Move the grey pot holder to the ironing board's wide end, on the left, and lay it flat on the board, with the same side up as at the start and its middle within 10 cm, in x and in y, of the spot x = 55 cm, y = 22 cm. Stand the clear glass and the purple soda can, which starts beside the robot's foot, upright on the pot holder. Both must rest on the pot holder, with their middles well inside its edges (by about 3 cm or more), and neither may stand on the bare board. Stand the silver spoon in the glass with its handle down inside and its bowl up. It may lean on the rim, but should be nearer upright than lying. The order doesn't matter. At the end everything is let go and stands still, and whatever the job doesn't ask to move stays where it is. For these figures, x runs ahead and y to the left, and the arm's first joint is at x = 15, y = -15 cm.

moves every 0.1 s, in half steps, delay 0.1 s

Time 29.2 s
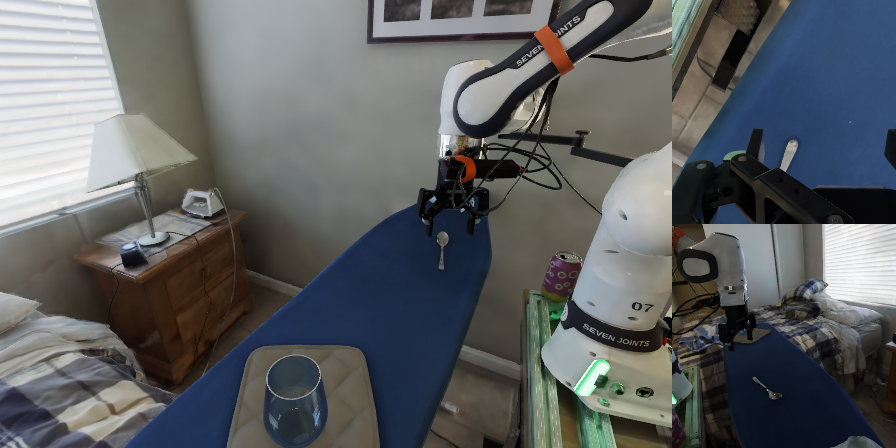C526 R565590418499599488400498496087e635467346

R600494528493508500500
R600494526493510500500
R602494519493510500500
R604494516492510501500
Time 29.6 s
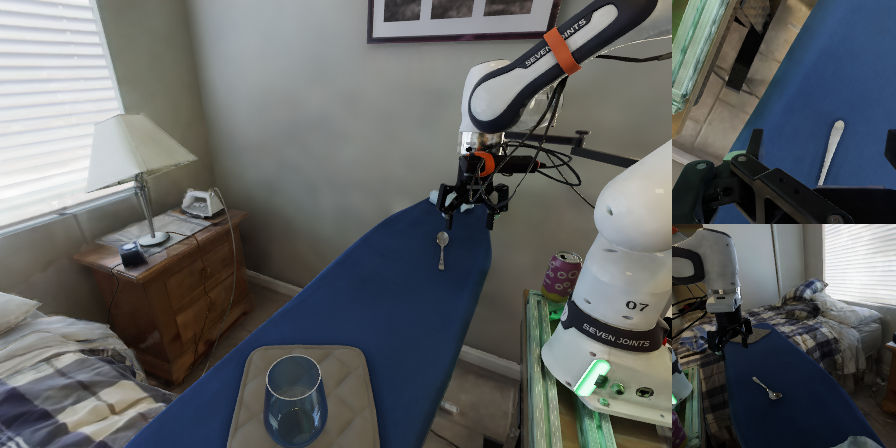C526 R579590424499599486400499503087e635468344

R604494513492508501500
R604494506492508501500
R605494502492508501500
R603494498492508501500
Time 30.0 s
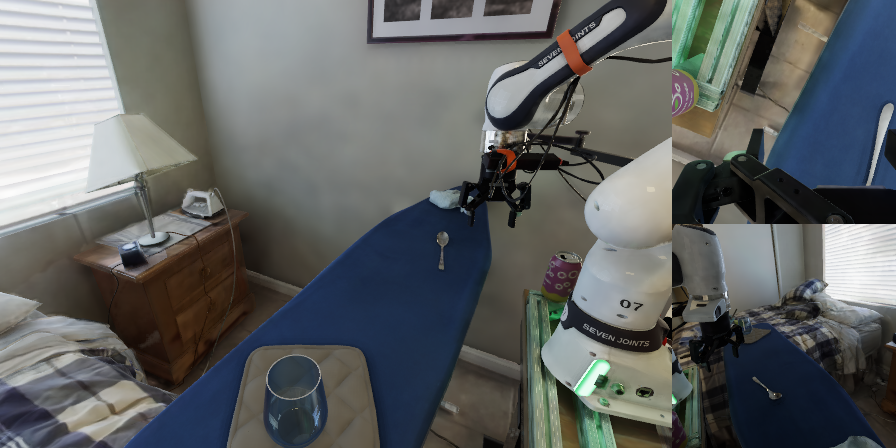C526 R593591428498599483400500509087e635469341

R604494493493508503500
R603494488493506503500
R603496483494506501500
R602498475494504501500
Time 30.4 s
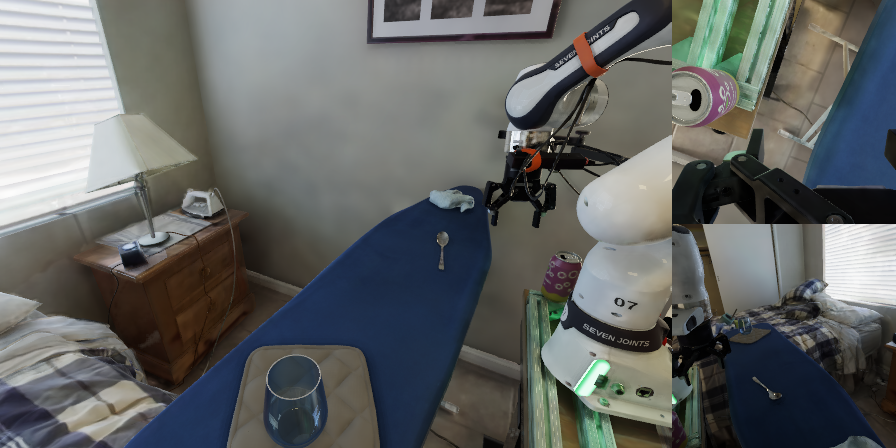C526 R608592428498598482401501515087e634469338

R599502468
R596504463
R588510460
R575514461
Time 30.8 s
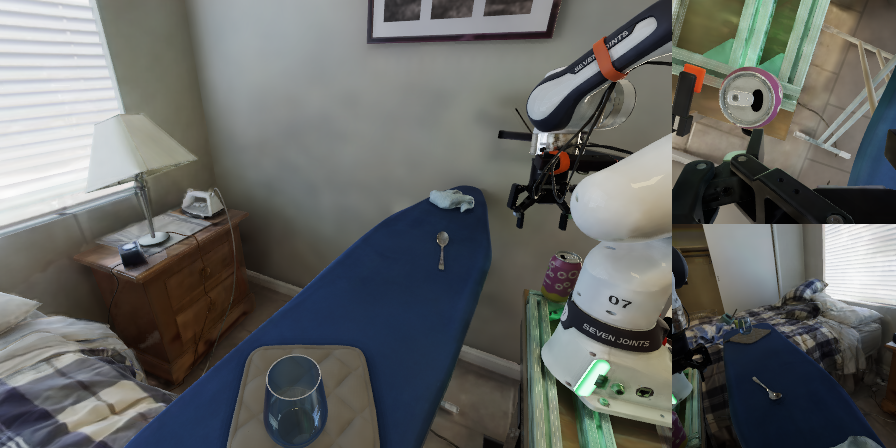C526 R623593426499598481401502517087e633470334

R563516461
R549514466
R540512472
R530508479
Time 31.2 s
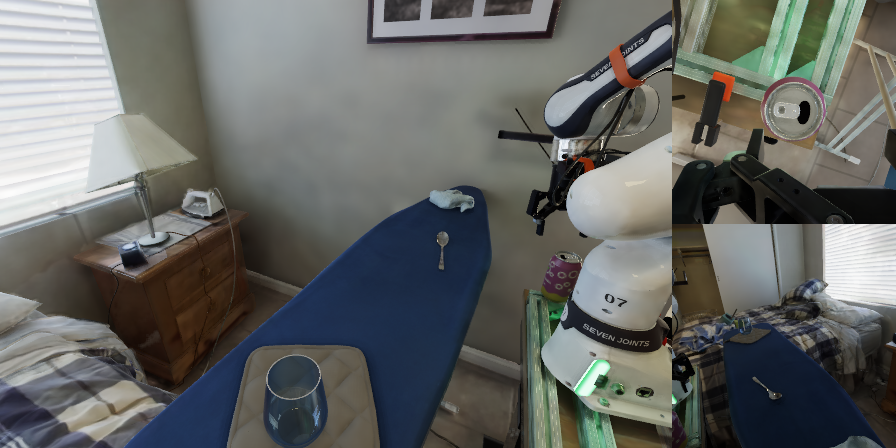C526 R631596422498598479401502517087e632471332

R520510482
R512514487e508508486
R509518487e508506489
R505520489
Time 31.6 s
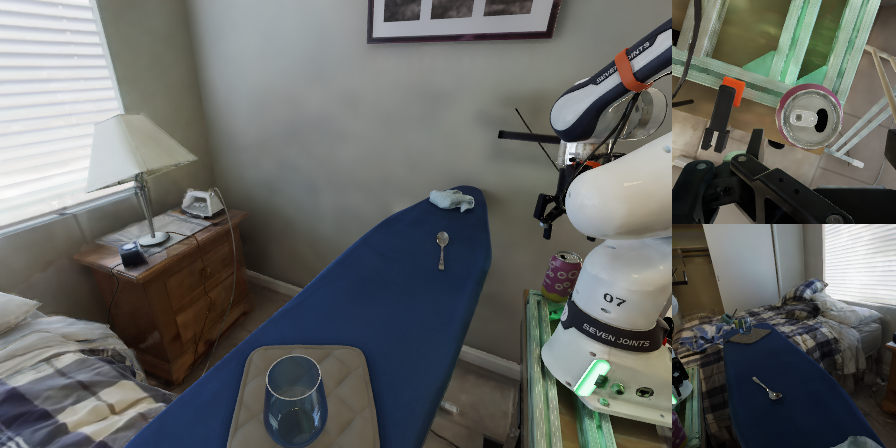C526 R634598421499598479401502516087e632471332

R503520490
R503518492
R502514494
R504508495
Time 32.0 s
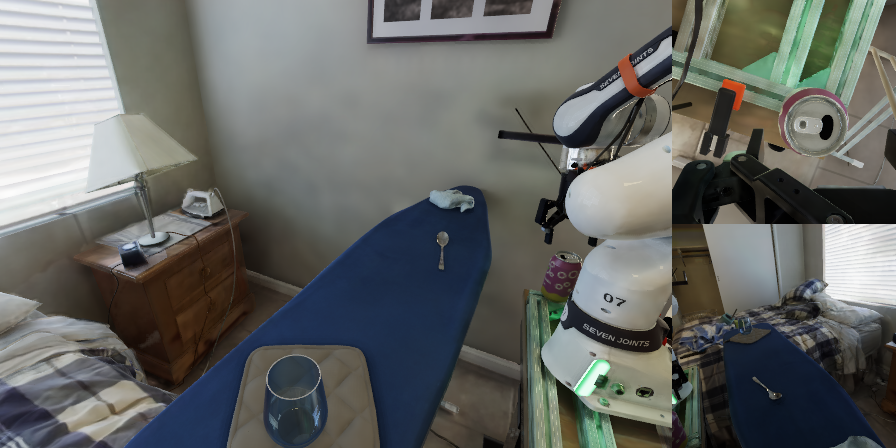C526 R634600420498598479401501516087e632471332

R504506498
R504504498
R504504498
R505504496
R504504498
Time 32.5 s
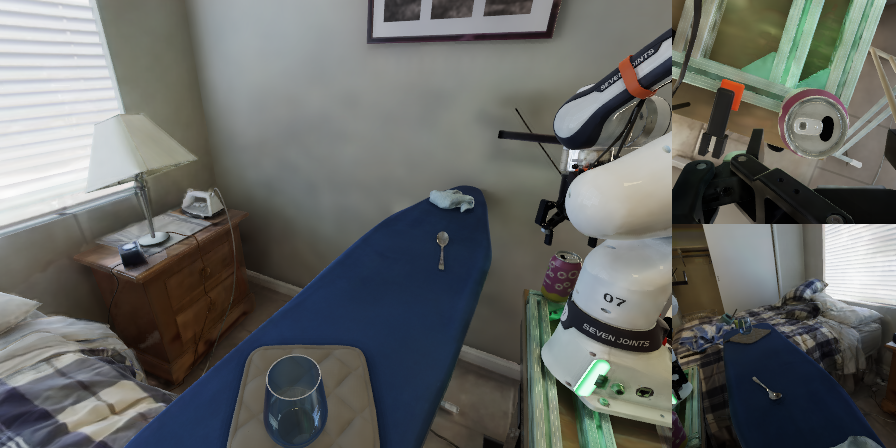C526 R634600420497598480401501516087e632471332

R504502498
hold
hold
hold
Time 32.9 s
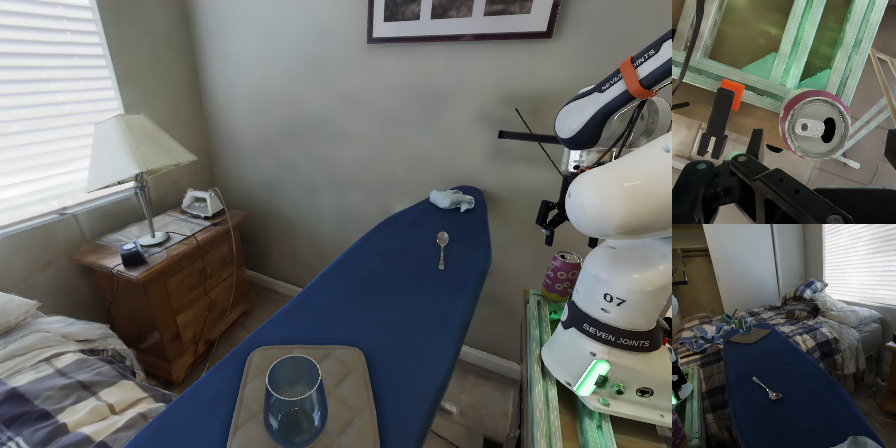C526 R634601419497598480401500515087e633471332

hold
hold
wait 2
R500508507
R502516514
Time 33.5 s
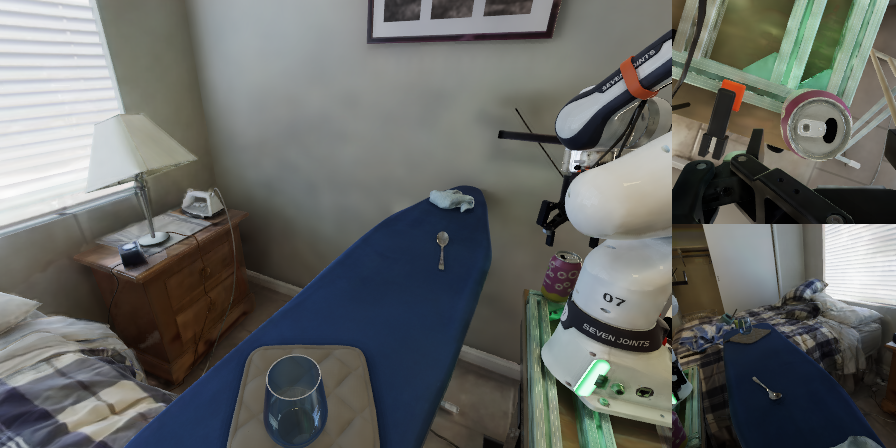C526 R634601420497598480401500515087e632471333

R501532508
R502544501
R500552493
R497554490
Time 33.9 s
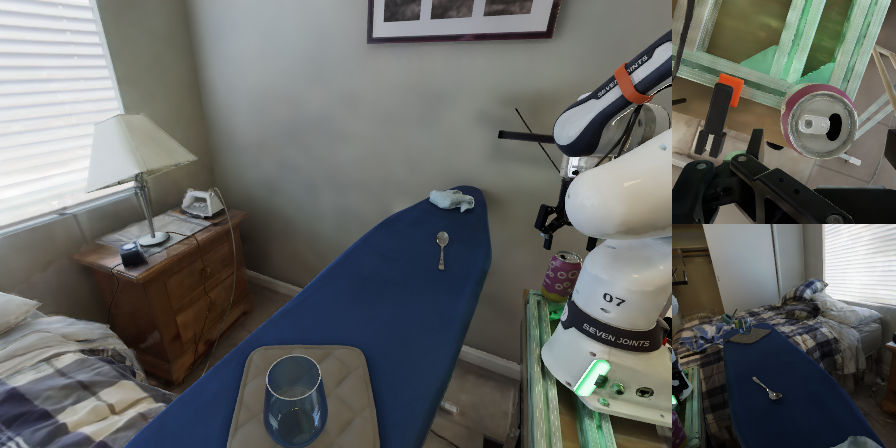C526 R635606420497598481401500516087e632469337

R497552490
R497550490
R498534496
R498520499
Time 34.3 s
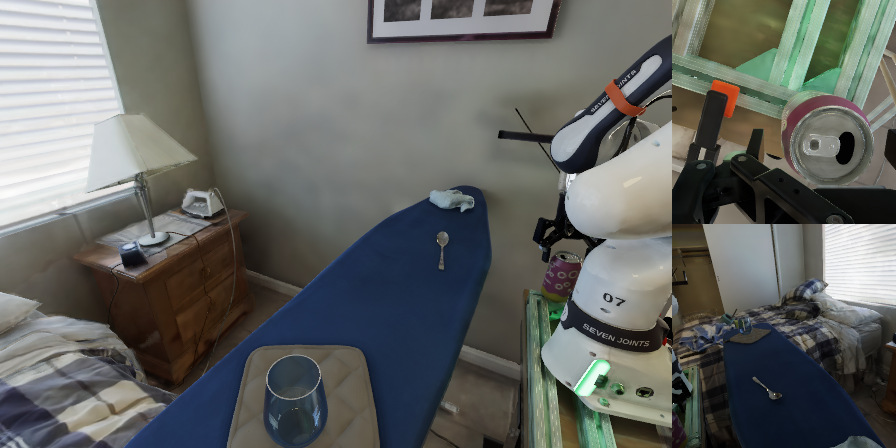C526 R634613418497598481401500516087e631467344

R498508503
R496502505
R495500506499500502460
R495500506499500502460
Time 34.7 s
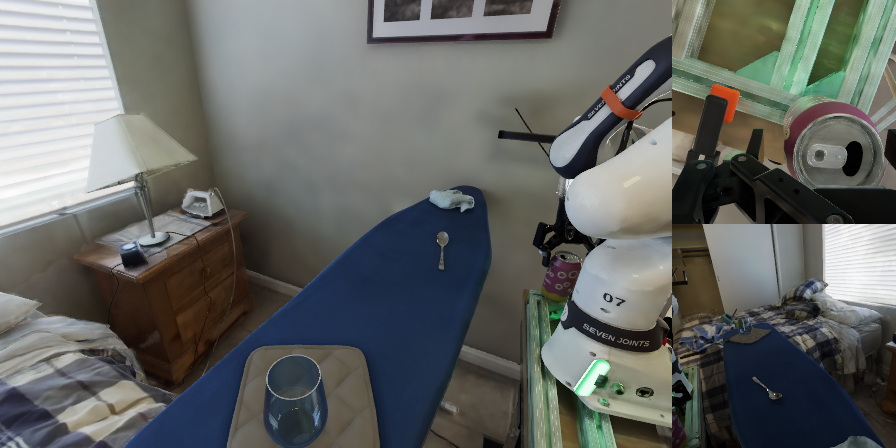C526 R635614418497598480401500516085e631466347

R496500505500500500460
R500500507500500500460e512502504
R501498506500502500460
R502498504498502499460
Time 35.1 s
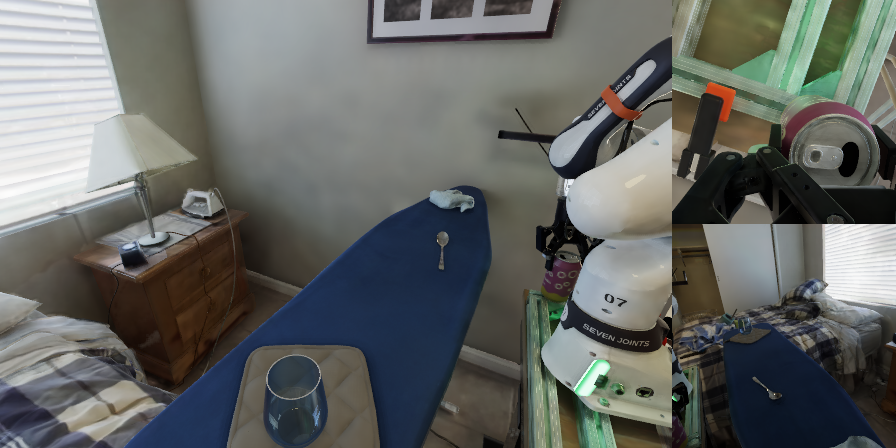C526 R634614419496598480401499515063e632466347

R502498501498502499460
R503498500500502497460
R503462500
R504426501
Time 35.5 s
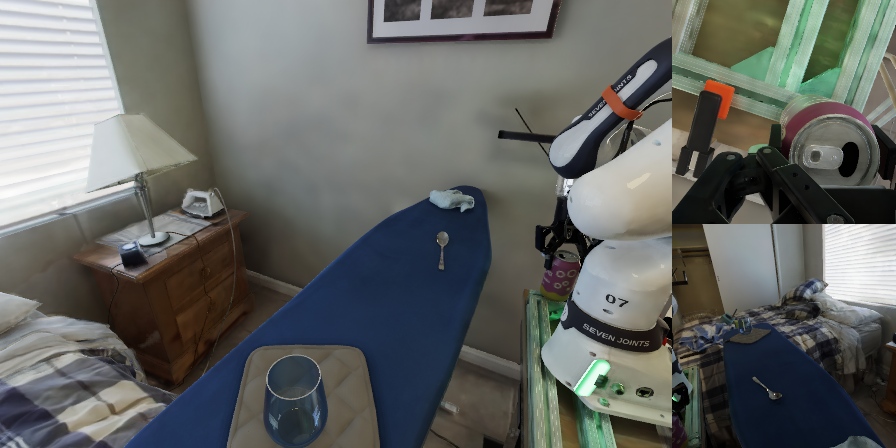C526 R634614419496598480401500516063e633467345

R497386510
R492356521
R462370525505502504490
R435396525504504505490
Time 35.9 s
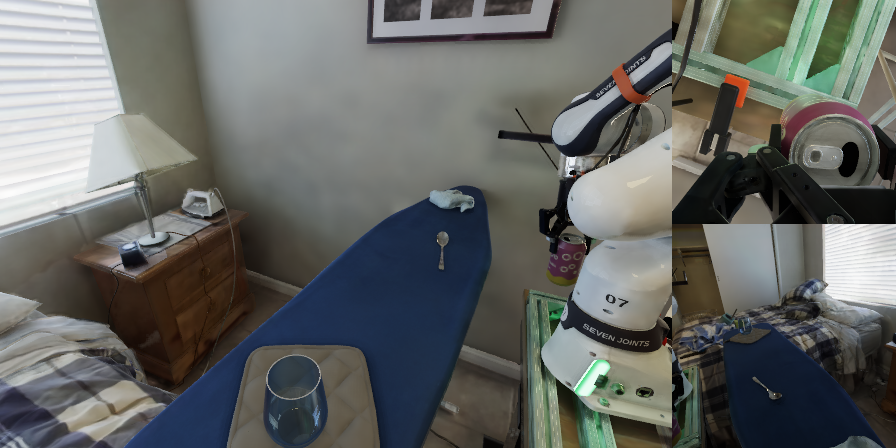C526 R635599423499598479401502515063e634470336

R420424519501504506490
R408450515
R402464513498504503490
R400470512
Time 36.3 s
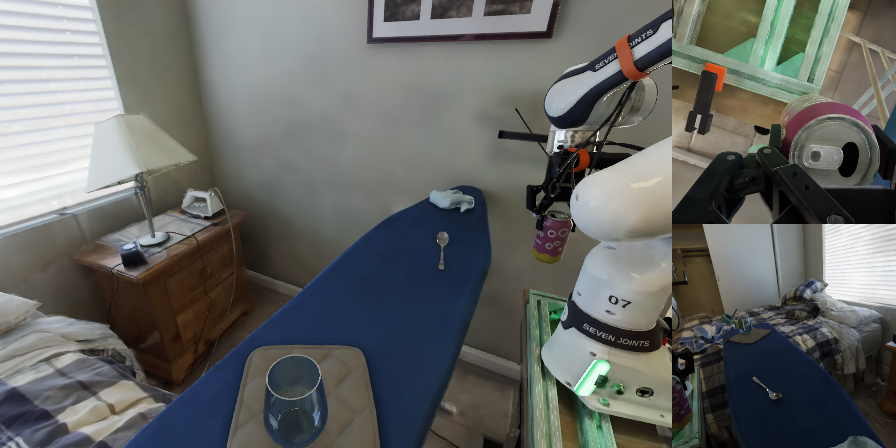C526 R623590427497598482401500517063e637472332

R399476506
R400482504498504503490
R402488503496504502490
R400492499498504503490
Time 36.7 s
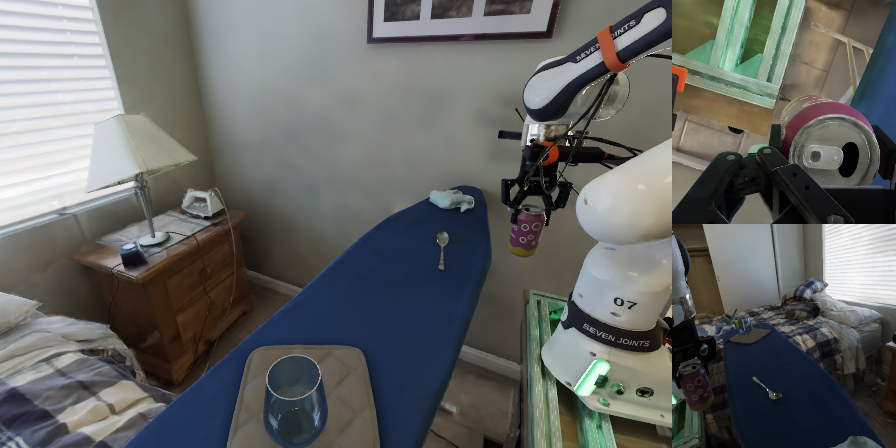C526 R609588428496598482402500518063e638472335

R397496499
R397498499499504502490
R396500494499506502490
R397500489500506503490
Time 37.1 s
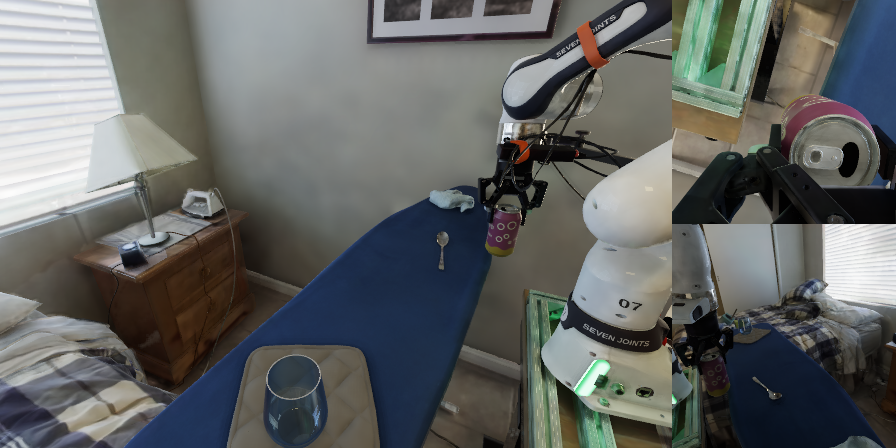C526 R595587428496598481402500519063e638470340

R397500485
R399500479
R399500476500504503490
R401500473500506503490
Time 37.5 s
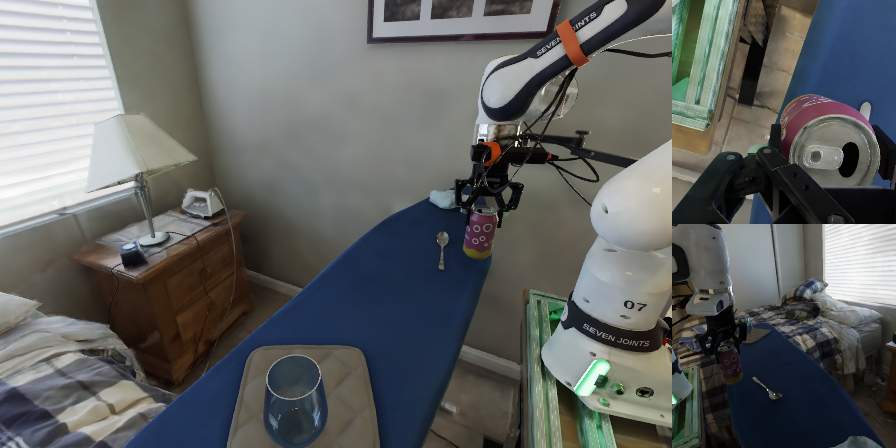C526 R580588425495598482402499521063e637469344

R402500468500506503490
R401502466500506503490
R404502462499506504490
R404502458498506503490
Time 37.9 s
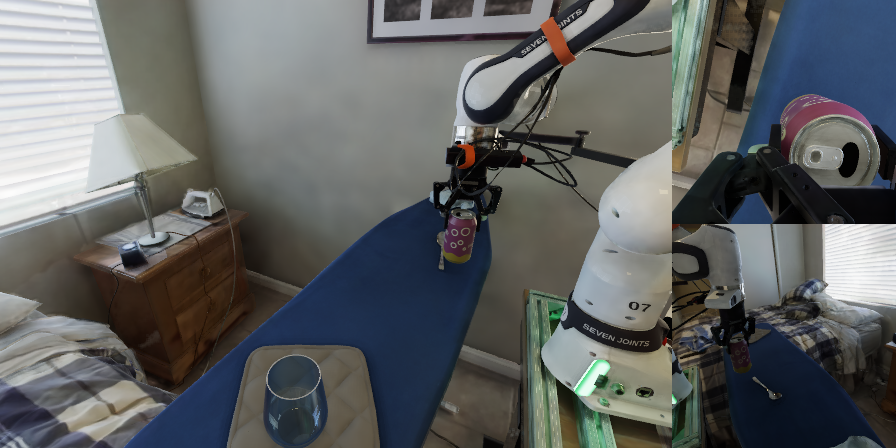C526 R567588420495598483403499523063e635467347

R406502456
R407502455
R406502452500504503490
R409502449
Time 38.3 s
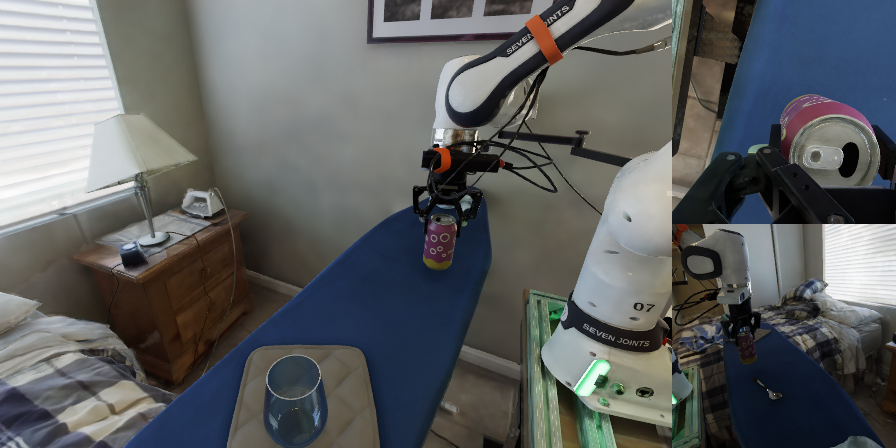C526 R554588413494598483403498524063e633466350

R411502445500506503490
R412502444499506502490
R413504442498506503490
R413504442498506503490
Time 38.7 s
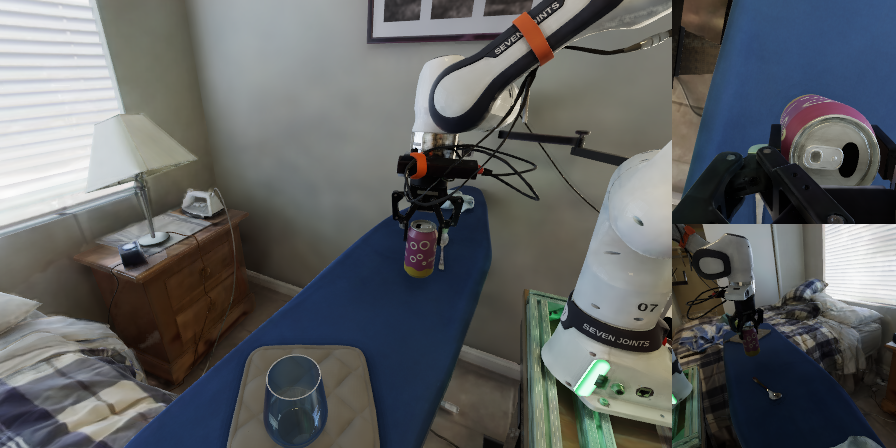C526 R541588405494599484403498525063e629465353

R416504439498506503490
R417504437499506502490
R417504437499506502490
R418504436498506503490
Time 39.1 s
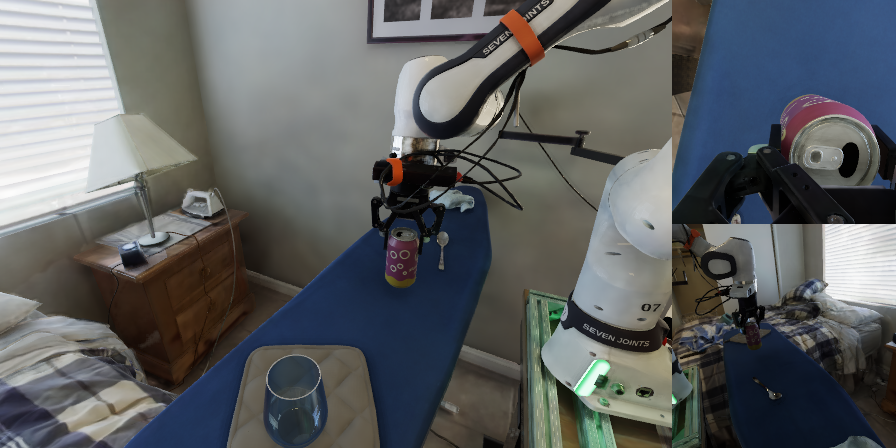C526 R530588396494599485404498527063e625464355

R418504433498506503490
R420506433498506503490
R422506431498506503490
R421506428498506503490
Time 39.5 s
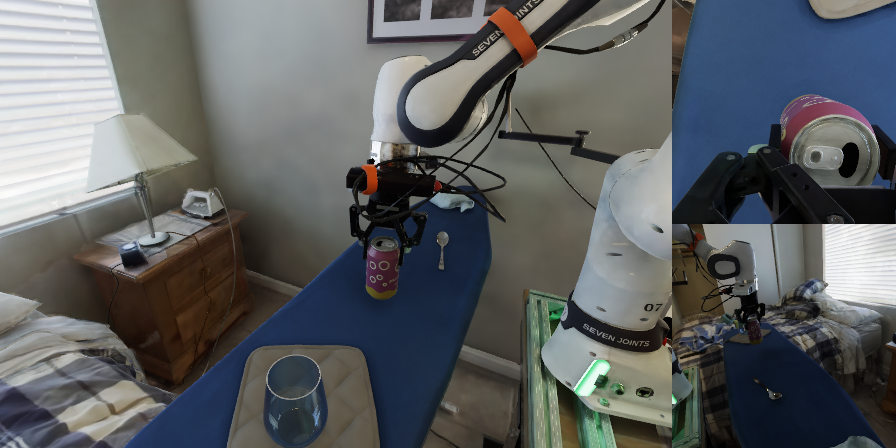C526 R519588386493599486404497529063e619463357

R423506429498506503490
R422506426496506502490
R425506423496506502490
R426506424496506502490
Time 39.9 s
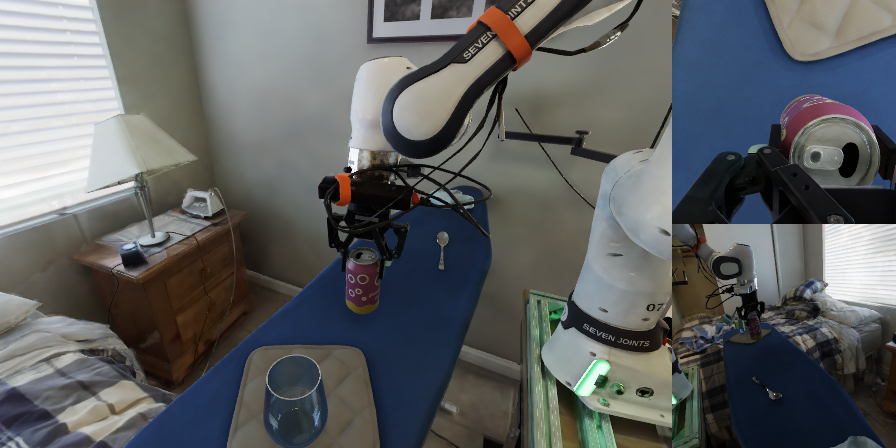C526 R509588376492599487405496530063e613463358

R431508421496504502490
R437512417496504502490
R443514419
R459512441
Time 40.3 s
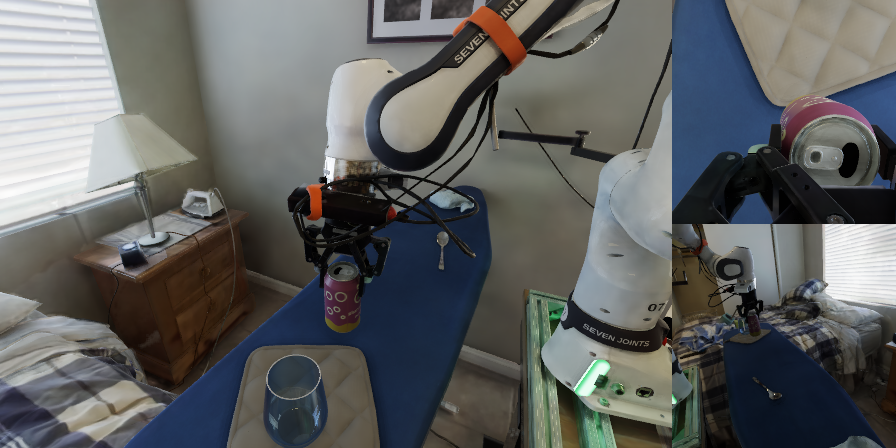C526 R500589364491599486405496531063e606463360

R468512449
R474512457
R478512459
R481510462
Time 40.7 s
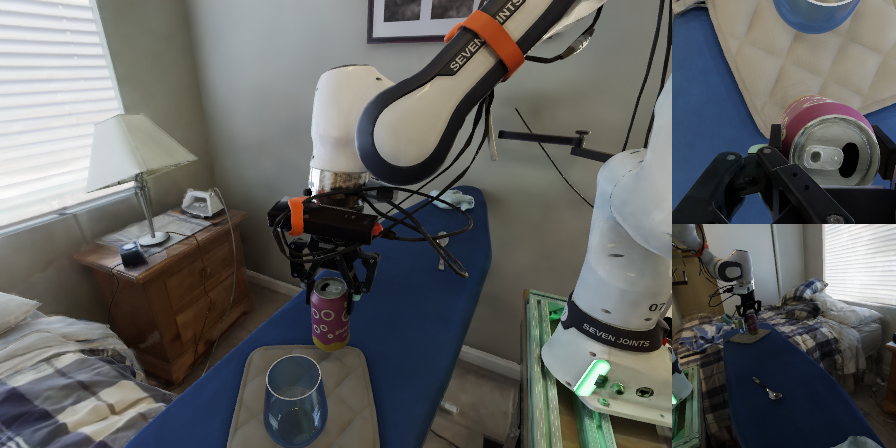C526 R496591357491598485405496532063e602464360

R484508471
R486506478
R488506482
R488506482
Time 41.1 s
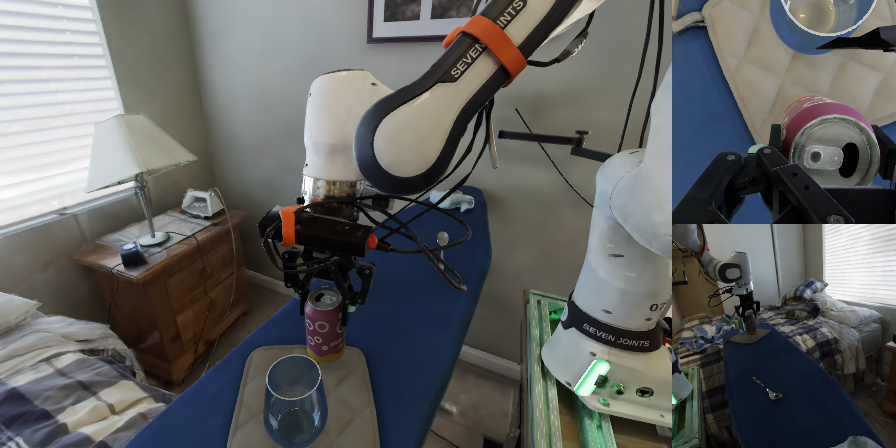C526 R494592353491598485405497532063e600464360

R490506480
R489506477
R490504480
R492504484
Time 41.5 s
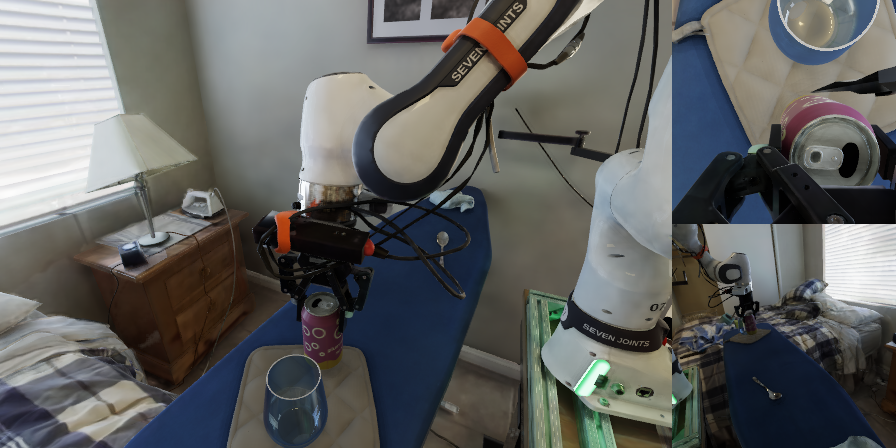C526 R493593350491598485405497532063e599464360

R494502491
R495502496
R497500498
R497500498
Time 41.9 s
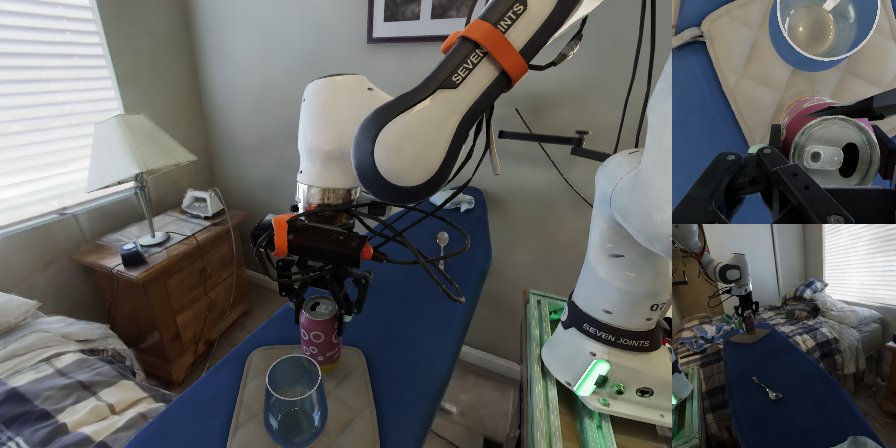C526 R493593349491598485405497532063e598465360

R497500498
hold
hold
hold
R500502503
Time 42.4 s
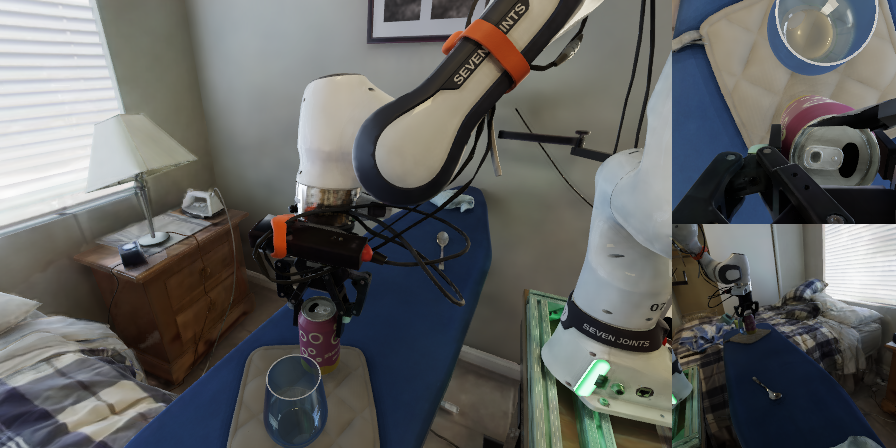C526 R493593348491598485405496532063e598465360

R501502506
R502500504
R500500503
hold
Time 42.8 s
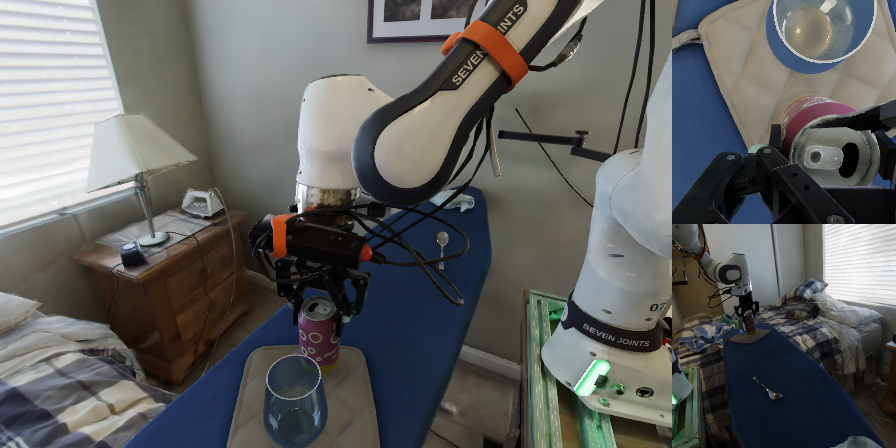C526 R493593349491598485406496533063e598465361

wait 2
R502510501
R502518501
R502528501
R503534502
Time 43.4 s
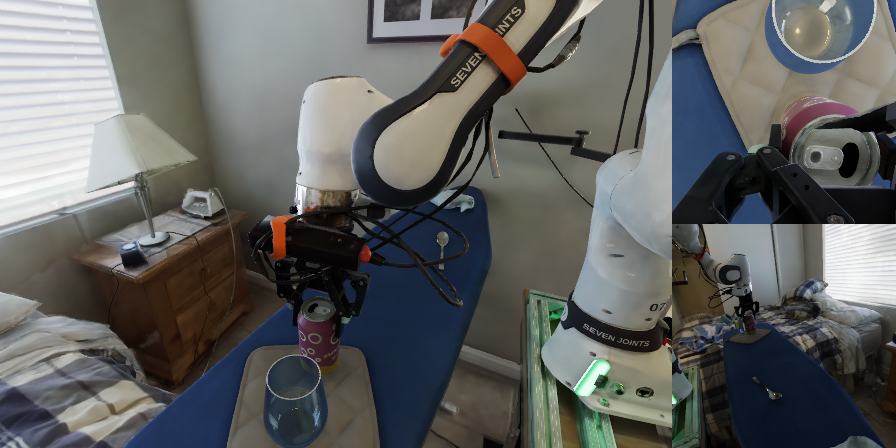C526 R492594349491598485406496533063e596465361

R505536504
R506536505
R506526505
R506516505
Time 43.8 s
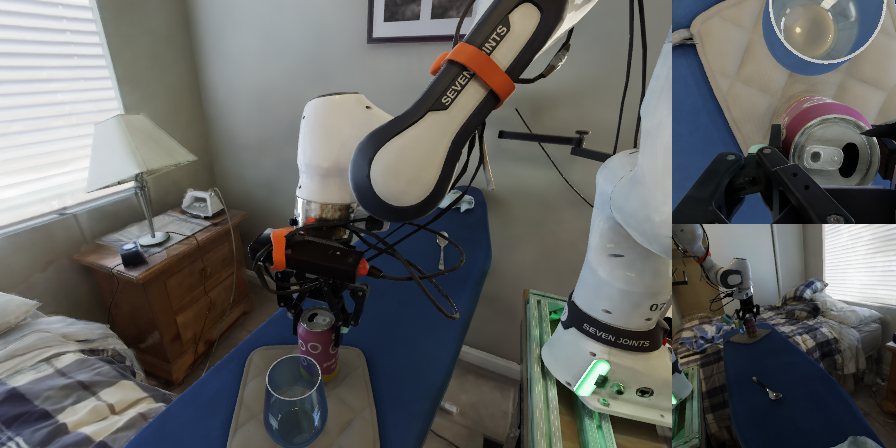C526 R492599349491598484406496533063e594465362

R506508505502498501524
R506506505502498501524
R506506505502498501524
R506506505503498500518
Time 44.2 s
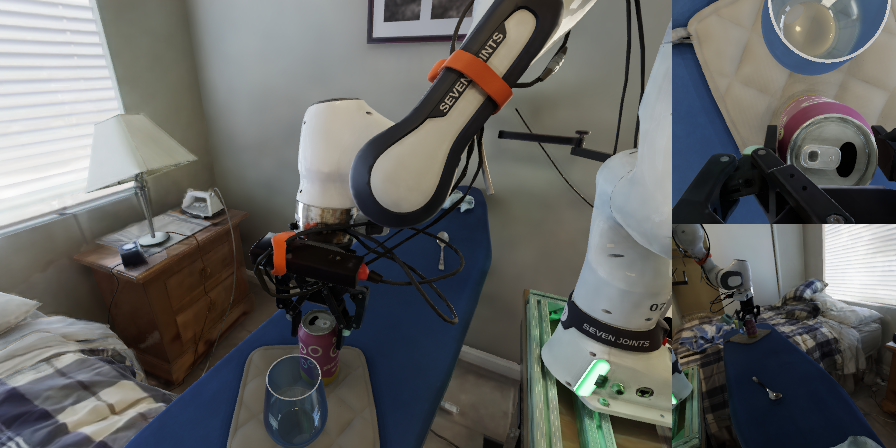C526 R492600349490598484406496533077e593466362

R509466509501498498510
R508428513
R525400533497500500500
R544380549
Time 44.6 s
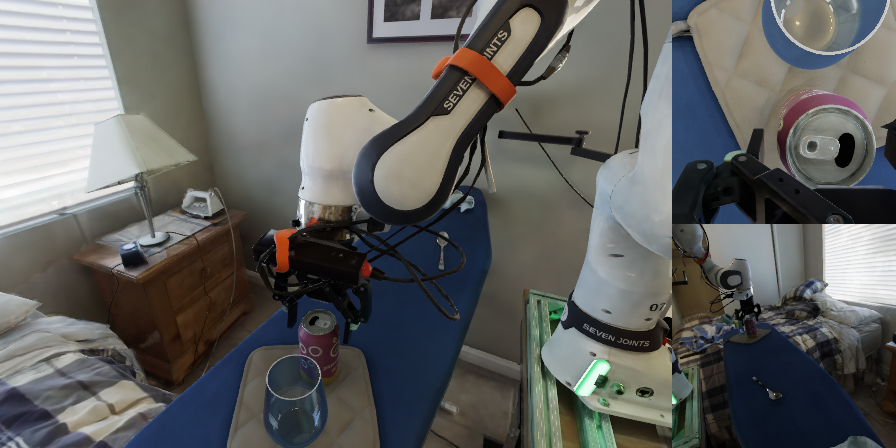C526 R493596351490598486405495532087e597465361

R559402562493500500500
R572434567490500500500
R581464566488498499500
R583486563486498499495
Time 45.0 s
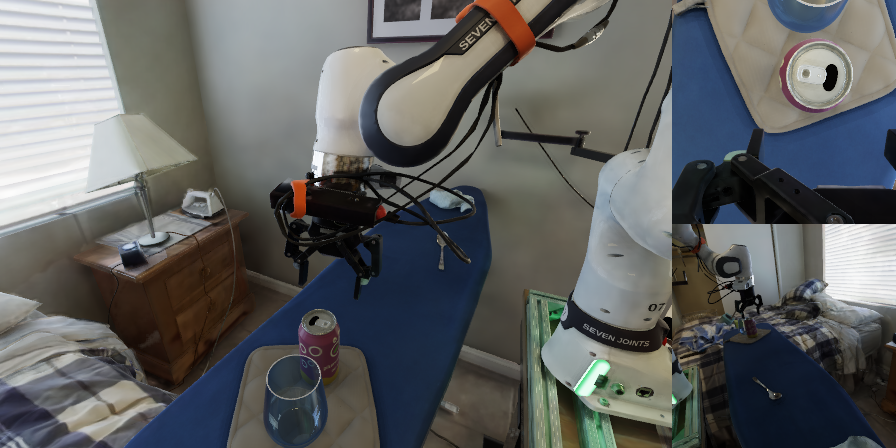C526 R499585363489598485405494532087e609463358

R580496560486498499495
R577498558486498499500
R575500557486498502494
R573500556486498502494
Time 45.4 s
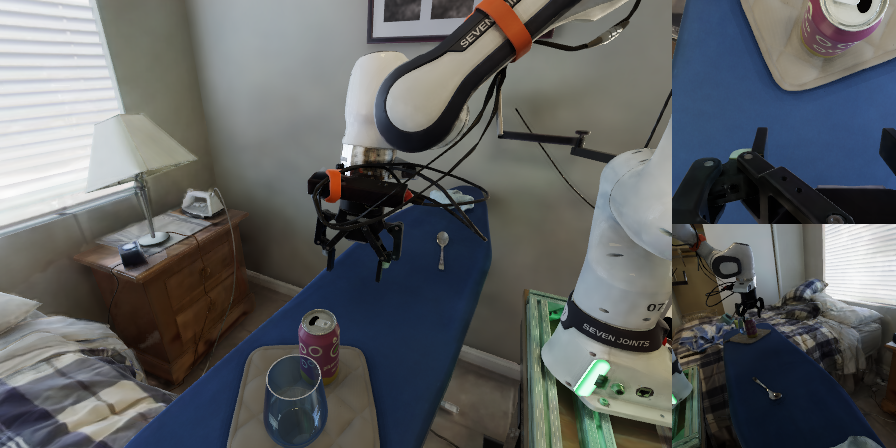C526 R509587375489598481405495531081e615463358

R571500552483500503500
R571500552483500503495
R568500552483498503495
R566500553483498503500
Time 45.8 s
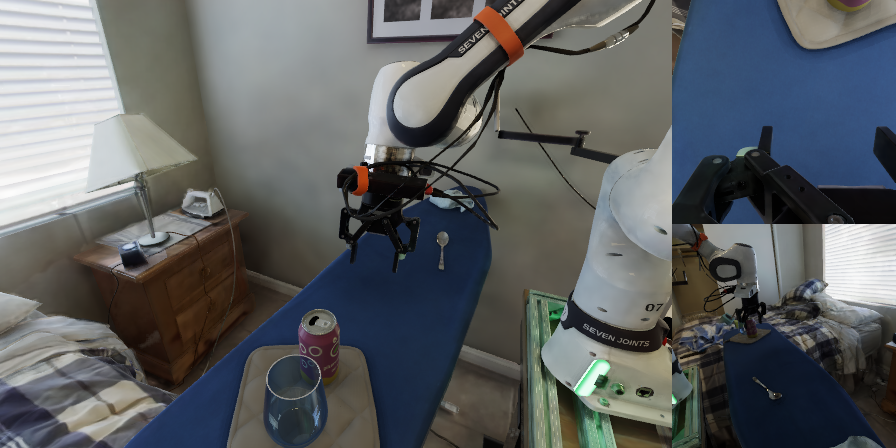C526 R519590387488597478405495531070e618463359

R564500551485498504494
R563500553485498504494
R563500553485498504495
R563500553485498504495
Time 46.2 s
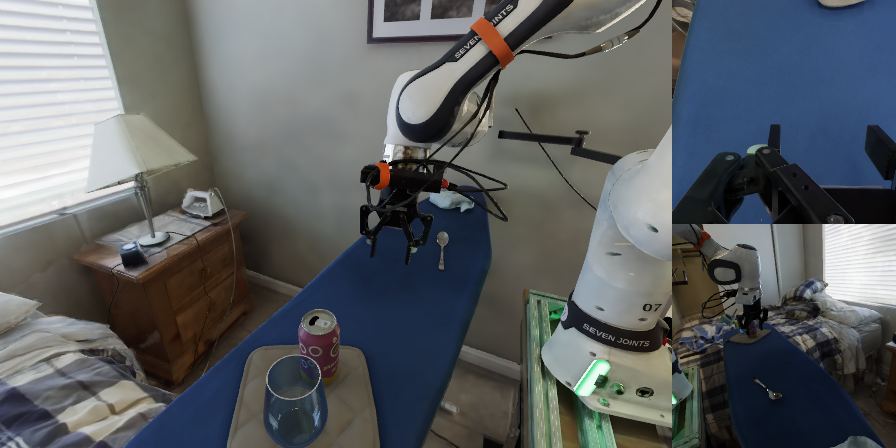C526 R528592397487596474405495531064e619463360

R563502556485498504495
R562504557486496502500
R563508560484496501494
R561510562484496501494
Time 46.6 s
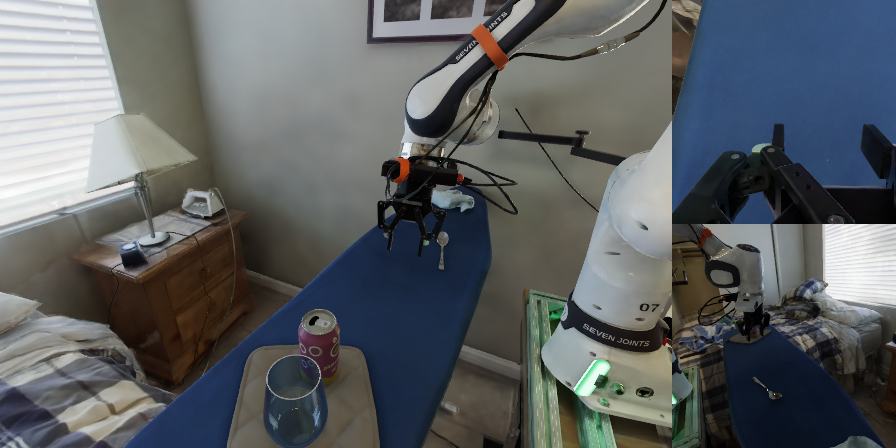C526 R538594407484594470405494531058e620463362

R559512565484496501495
R556510570484496501495
R553508573484496501495
R552508575486496499500
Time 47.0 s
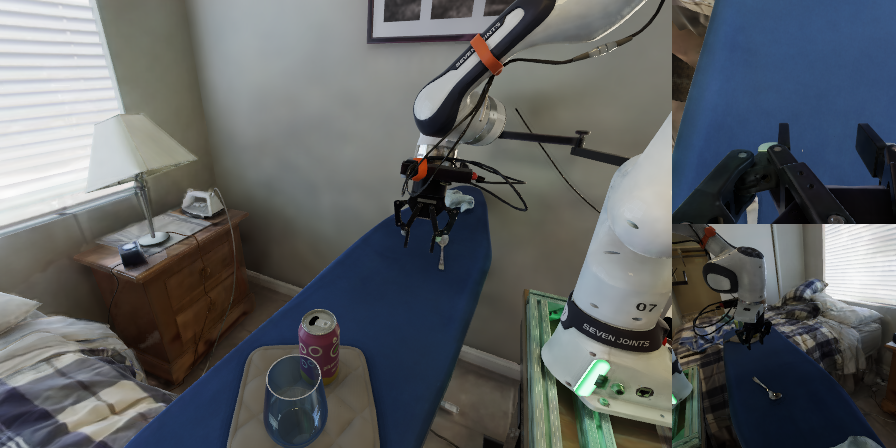C526 R547597417483592466405494530048e618463366

R552510575486496499495
R552512575486496499495
R552514575486496499500
R554520576486496499500
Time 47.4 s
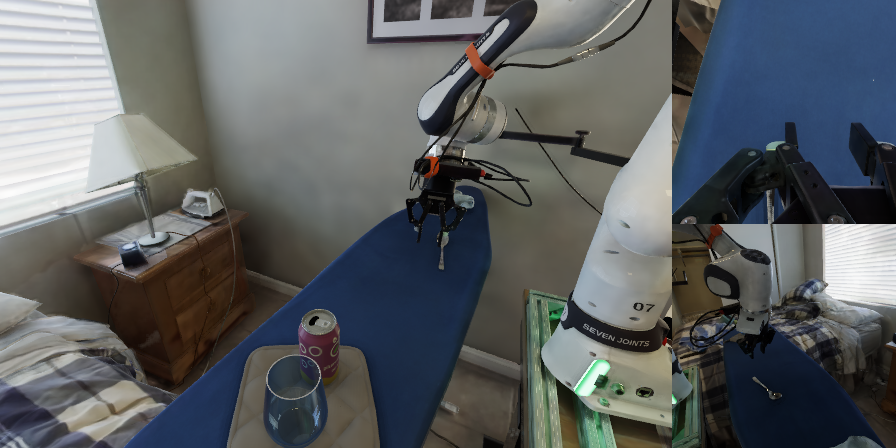C526 R556600428482591463405494530043e614464373

R553524578486496499500
R550524574488496499500
R535516555488498499500
R526514546490498500500
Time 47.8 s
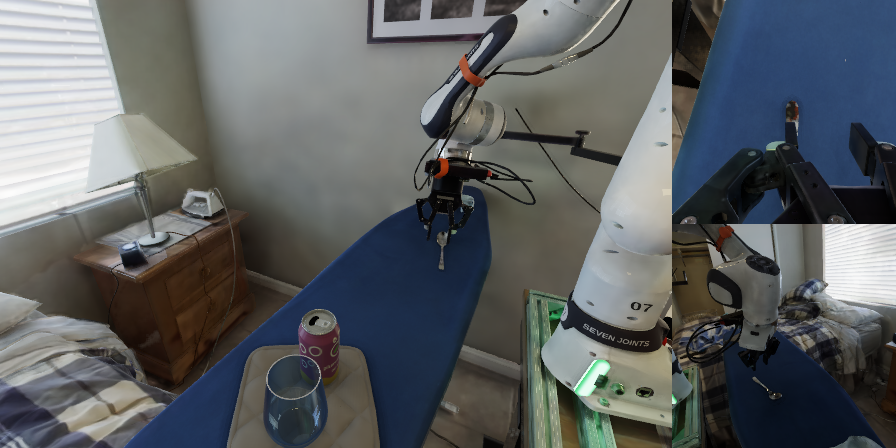C526 R565604438483590460405495529043e608465380

R519512541490498500500
R517510537492498501500
R514508535492500501500
R508504526490500503500
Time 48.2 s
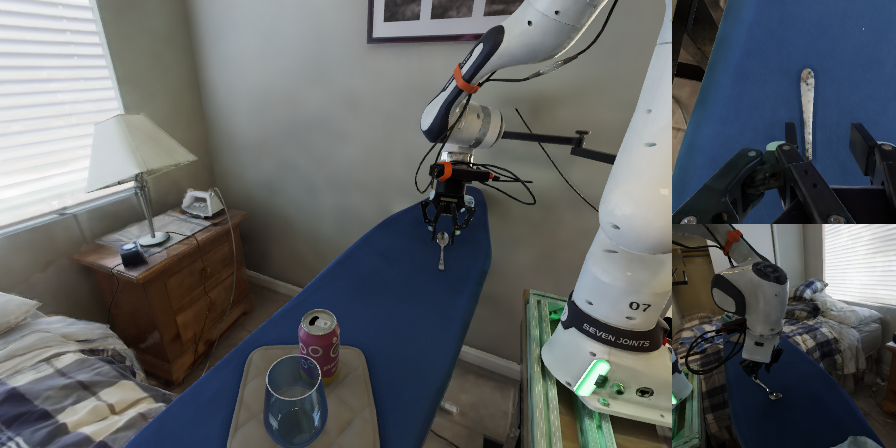C526 R569608443485590460404496528043e605467385

R504500522492502504500
R500498520492502504500
R499498519492502504500
R500498517492502504500
